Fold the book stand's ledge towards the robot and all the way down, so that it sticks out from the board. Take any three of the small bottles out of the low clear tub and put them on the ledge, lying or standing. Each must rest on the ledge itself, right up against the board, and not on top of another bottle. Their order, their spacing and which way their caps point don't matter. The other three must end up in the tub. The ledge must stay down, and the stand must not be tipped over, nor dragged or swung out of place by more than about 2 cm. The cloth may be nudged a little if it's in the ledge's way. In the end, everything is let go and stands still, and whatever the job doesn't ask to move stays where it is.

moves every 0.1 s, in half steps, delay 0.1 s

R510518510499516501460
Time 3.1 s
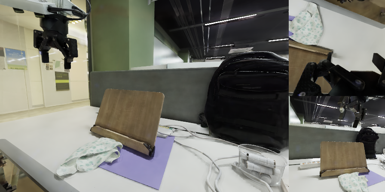C507 R420489359479596521404476515088e409401230

R518538519497532503460
R528554529497546503460
R535564533497554503460
R537566536496556504470
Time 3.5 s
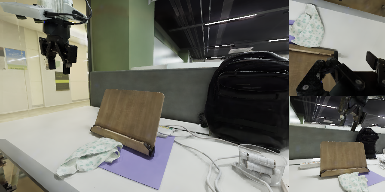C507 R422494361481596523408475529061e409400233

R537566536496556504480
R536566538496558504490
R536566538496558504500
R534566539496558504500
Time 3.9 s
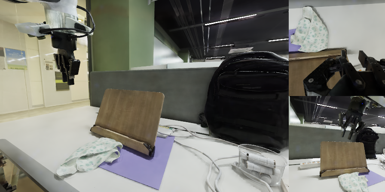C507 R426503365486596525420474553036e408396242

R537566539496558504500
R537566539496558504500
R537566539497558506500
R536566540497558506500
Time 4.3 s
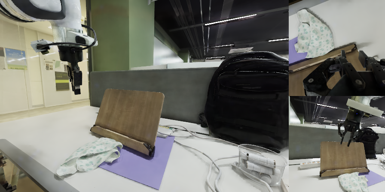C507 R431513370491596527438474574036e408393254

R536564543497558506500
R534564545497558506500
R533562549497556506500
R534564550497556506500
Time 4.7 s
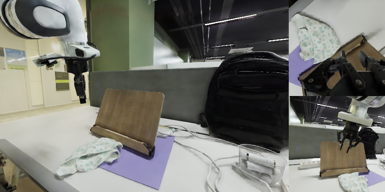C507 R436522373497596527462474589036e410392267

R537564550497556506500
R537566550497556506500
R537568550497556506500
R534568550497556506500
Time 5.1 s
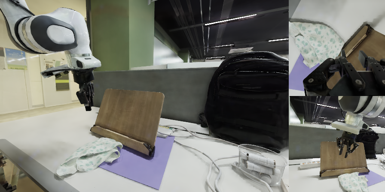C507 R441531378502597525489476596036e415392281

R534568550498556507500
R533568552498556507500
R534568550498556507500
R536564549500554506500
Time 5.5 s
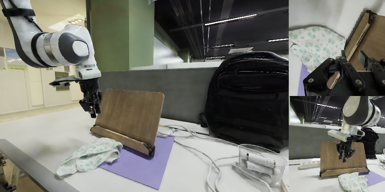C507 R445540382507597521517478596036e424395293

R530558546500548506500
R523550542501540504500
R516534534501526504500
R513526531501520501500
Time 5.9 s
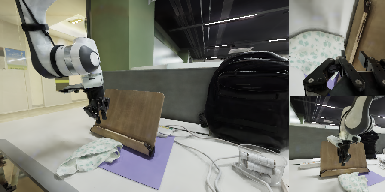C507 R449548386509598518539480590036e430399302

R514522526501518501500
R515520524501518499500
R514520523501518499500
R512518522501516499500
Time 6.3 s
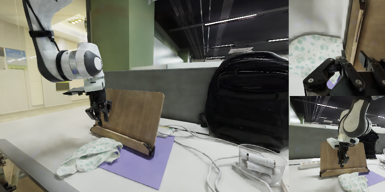C507 R451551388510598517548481586036e431402307

R512518522500516500500
R514518520500514500500
R514514517500510500500
R511508514501508499500
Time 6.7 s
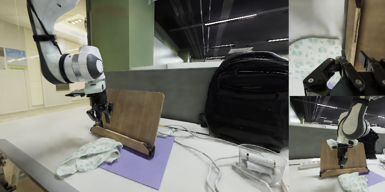C507 R452554389510598516553481582036e431403309

R508504512
R505502511
R505500511
R505500511
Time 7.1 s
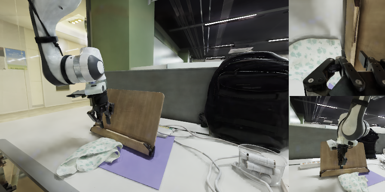C507 R452555390510598515555481581036e431404310

R505500509
R504502507
R501502504
hold
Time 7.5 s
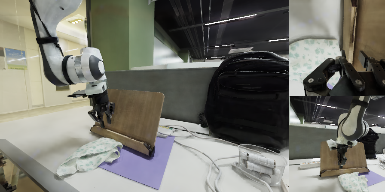C507 R453555391511598516556481581036e431404311

hold
hold
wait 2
R499516501
R497534506500498500500
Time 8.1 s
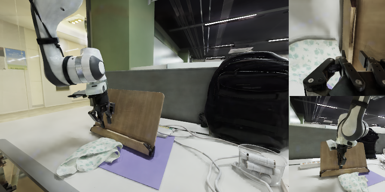C507 R453555391511598516556480581036e431405312

R500542503
R506546500
R519536493
R529524487
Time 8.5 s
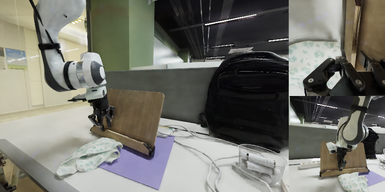C507 R453560391511598516555481581036e432407315

R534514481
R537508478
R539506474
R543508467
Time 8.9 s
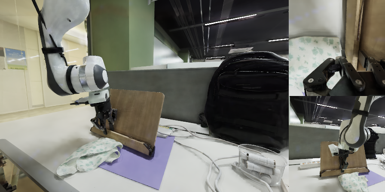C507 R456563389511598516556480580036e433409317

R548508463
R546508464
R540508467
R529506475
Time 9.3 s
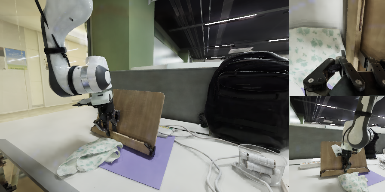C507 R461563386512598516556480580036e435409316

R525506477
R523506478
R525506477
R526506475
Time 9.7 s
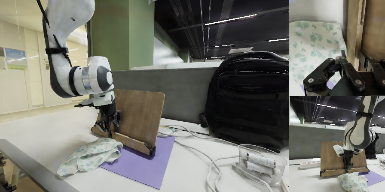C507 R463564385512598516556480580036e437409316

R528506474
R525506477
R520506478
R519506479
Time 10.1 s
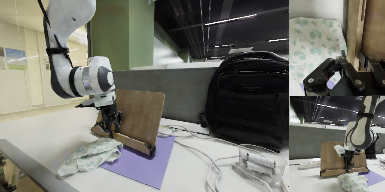C507 R465564384511598517556480581036e437409316

R517506481
R517506481
R515504481
R512504483
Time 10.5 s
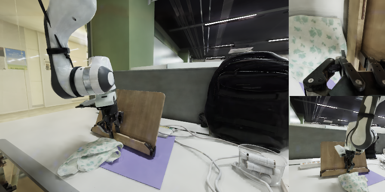C507 R466564383511598517555479581036e438409316

R510504485
R509504486
R505504487
R503504489
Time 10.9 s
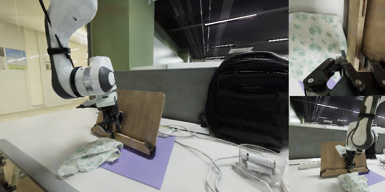C507 R467564383511598517555479581036e438409316

R502504490
R500504492
R500502492
R499502493
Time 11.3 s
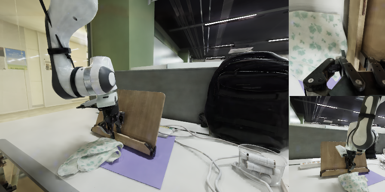C507 R467564382511598517555479581036e439409315

R499502493
R496502496
R494502497
R493500498
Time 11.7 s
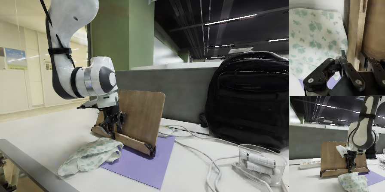C507 R468564382511598517555480581036e439409315

R493500498
R493500498
R493500498
R494504497
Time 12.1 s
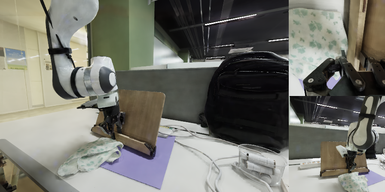C507 R468565381511598517555480581036e439409315

R496508496
R494512494
R495514491
R493516487496498504500
R489516483493498504500
R485514476488500508500
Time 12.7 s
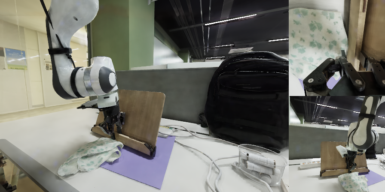C507 R468565381511598516555480581037e440409315

R482510476486500508500
R485506478487500510500
R485502481484500510500
R482500478483500511500
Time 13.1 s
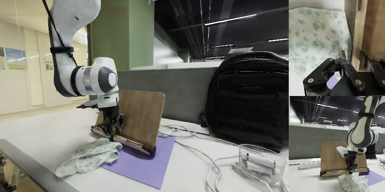C507 R466566379507599511556487582037e442409313

R481500477478500512500
R484500480483498511500
R488500487487498507500
R489502488493498504500
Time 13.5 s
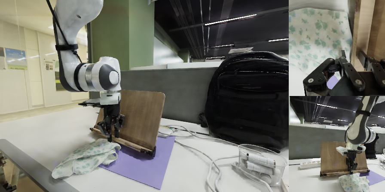C507 R465566377501600503556497583037e445409311

R490502490
R490504490
R490504490
R490504490
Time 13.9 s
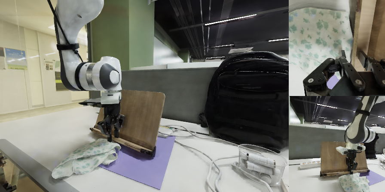C507 R465566376501600502556498583036e445408311

R490504490
R490504490
R490504490
R490504490
R490504490
R490504490
R490504490
R497466491
R506430492
R532418481497502500500
R561412477
R580420474504504493500
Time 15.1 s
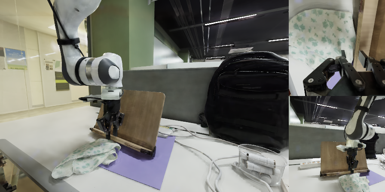C507 R465561374497600498556503583036e444406307

R589438465504504493500
R591450463506504494500
R593460461506504494500
R573466475506502494500
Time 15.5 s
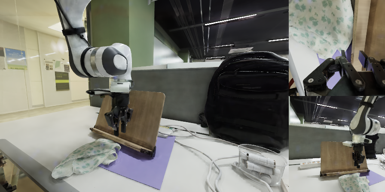C507 R476555367497600498557503582036e443402301

R576466475504504493500
R581464472504504493500
R593462467504504493500
R580464476506502492500
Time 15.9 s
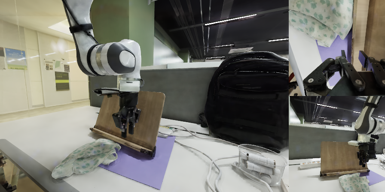C507 R485553361497600498559504581036e445401298

R584464478506504492500
R590464478504504493500
R600462474504504493500
R585464485504504493500
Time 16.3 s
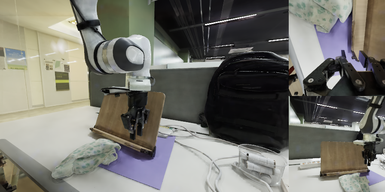C507 R494552355497600498560503580036e446401295

R592464487504504493500
R598466487504504493500
R608466483504504493500
R592472489504502493500
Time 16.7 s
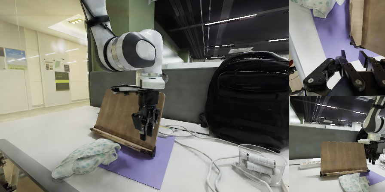C507 R504550350497600499561503579036e448401293

R596476491503502494500
R603480493503504494500
R616482491503504494500
R599486497503504494500
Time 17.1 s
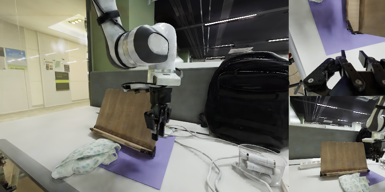C507 R514547346498600499562502578036e450401292

R605488497503504494500
R610488497503504494500
R622486494503504494500
R603488498503502494500
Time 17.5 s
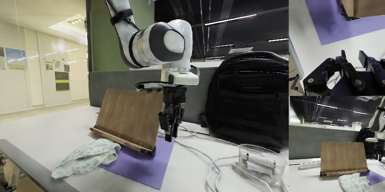C507 R524546343498600499563502577036e454404292

R608490500503502494500
R613490500502504493500
R626488499502504493500
R606488501502504493500
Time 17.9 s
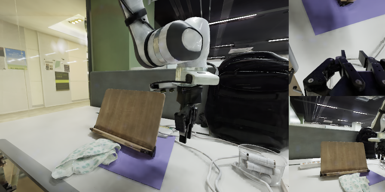C507 R535546341498600500564502577036e459406292

R610490500500504494500
R616492500500502494500
R627490500502502493500
R610490503502502493500
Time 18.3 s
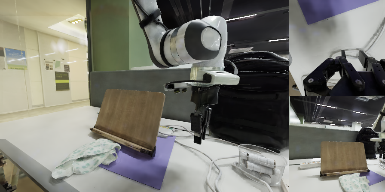C507 R546546339497600499565502576036e464410293

R613492500502504493500
R619492500500504494500
R630490497500504494500
R610490500500502492500
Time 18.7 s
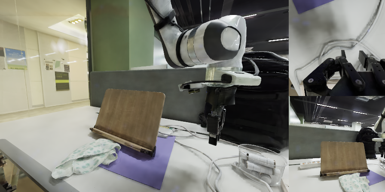C507 R557546338497600500566502575036e470415293

R615492499500502492500
R619492497500504492500
R625488497499504493500
R612488498499502493500
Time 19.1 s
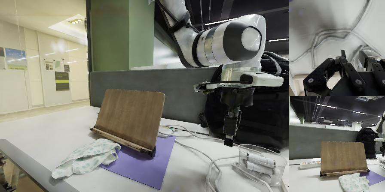C507 R568546337497600500567502574036e476421294

R606490498500502492500
R598490501500502492500
R591490499500502492500
R583488501497502491500
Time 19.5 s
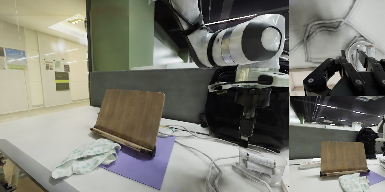C507 R578546336496600501568502573036e481428294

R578486500497502491500
R571486502497502491500
R565486502499500490500
R562486499499500490500
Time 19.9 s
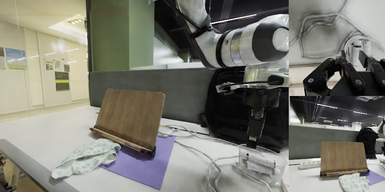C507 R583547336496600501569502573036e484432295

R561486497497502491500
R561484497497502491500
R554484498497502491500
R548484501499500490500
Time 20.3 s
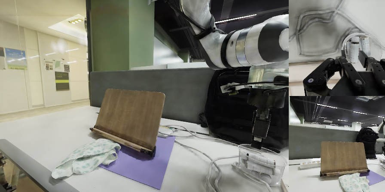C507 R586547336496600501569502573036e485435295

R542484501499500490500
R538484500499500490500
R538482500497500491500
R538482500497500491500
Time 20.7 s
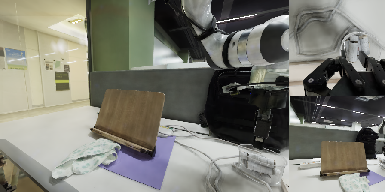C507 R588547336496600501569502573036e486436295

R533486499497500491500
R520492500497500494500
R510498502
R503500503
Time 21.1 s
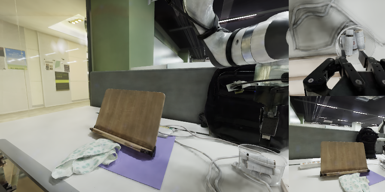C507 R592545335500600501569500572036e486437295

hold
hold
hold
hold
